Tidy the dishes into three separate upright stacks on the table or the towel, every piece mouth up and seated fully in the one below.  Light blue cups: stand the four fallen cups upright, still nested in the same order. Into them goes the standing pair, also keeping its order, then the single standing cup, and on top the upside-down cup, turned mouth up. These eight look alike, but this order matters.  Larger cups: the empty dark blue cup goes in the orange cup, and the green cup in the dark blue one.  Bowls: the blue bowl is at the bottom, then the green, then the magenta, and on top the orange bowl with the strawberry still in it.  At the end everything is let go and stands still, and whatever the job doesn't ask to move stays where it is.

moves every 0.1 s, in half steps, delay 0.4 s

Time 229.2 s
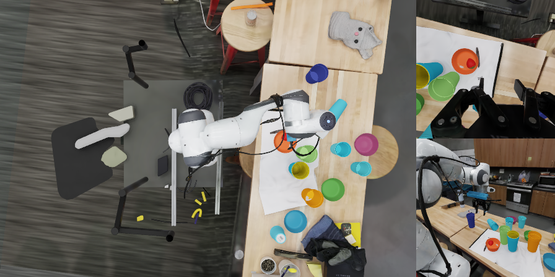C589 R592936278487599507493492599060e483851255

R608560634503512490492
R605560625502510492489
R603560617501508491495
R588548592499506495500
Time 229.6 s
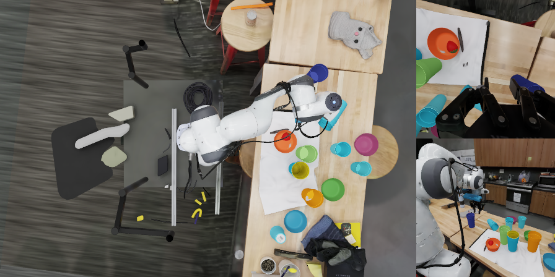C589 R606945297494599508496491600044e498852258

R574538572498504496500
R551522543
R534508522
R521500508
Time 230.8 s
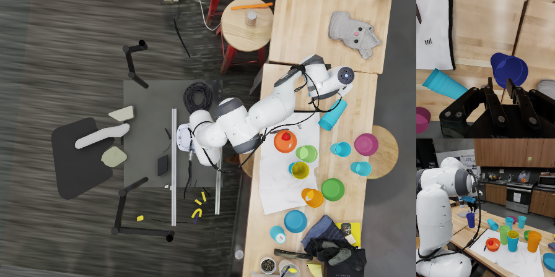C589 R625956321500600510501490600032e520859265

hold
hold
R503518499
R504538500
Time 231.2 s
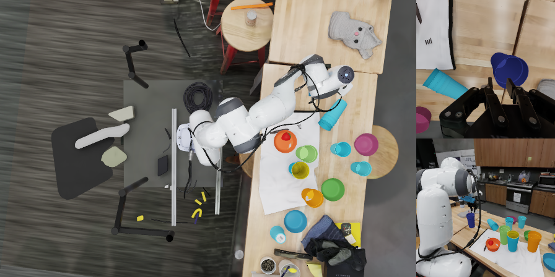C589 R625957321500600509501491600032e521860266

R504558500
R505572503
R504570505
R501564503
R499550502
R497540501
R497524498
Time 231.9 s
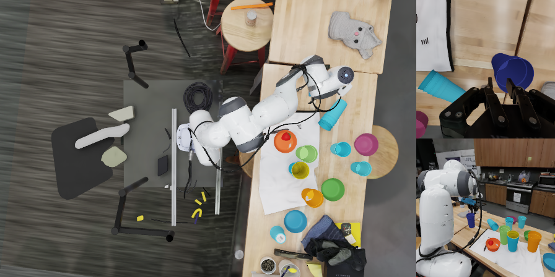C589 R626965321498600509501491600032e524862266

R497514498
R496506495
R496502495
R496502495
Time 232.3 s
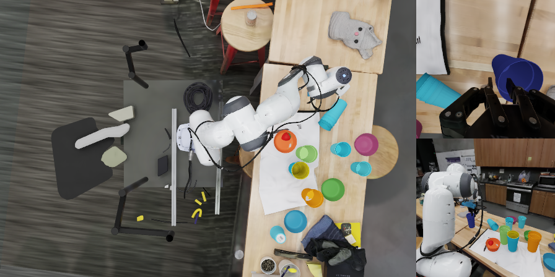C589 R627972322498600509501491600032e527863267

R496502495
R494502494
R494500494
R494496494
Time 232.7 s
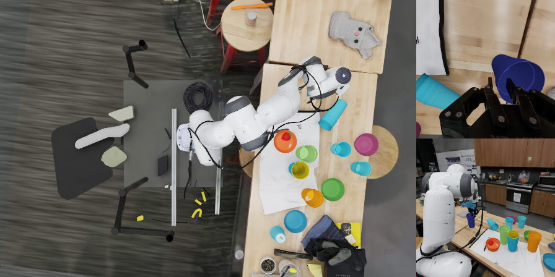C589 R627972322499600509501491600032e528864267

R496494495
R496492495
R498496496
R498498499
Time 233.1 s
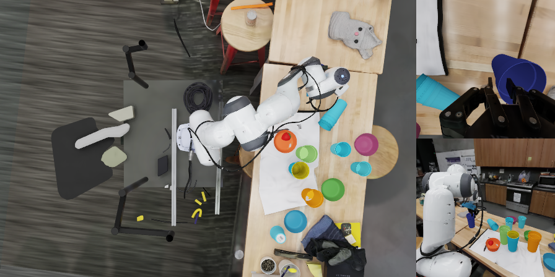C589 R627973322499600510501490600032e527863267

hold
hold
hold
hold
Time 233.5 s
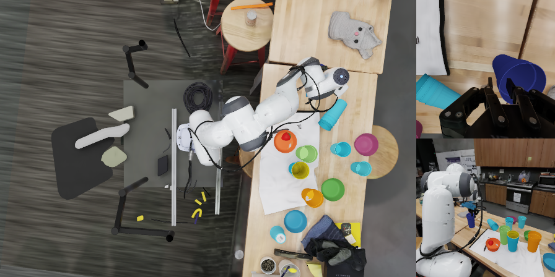C589 R626972322500600509501491600032e526863267

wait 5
R502502501500500500468
R502502501500500500468
R502500501500500500470
R502500501500500500480
R502500501500500500489
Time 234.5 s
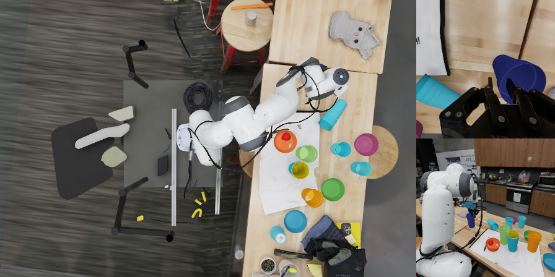C589 R626972322500600509501491600030e526863267

hold
R502480501
R502458501
R501434482
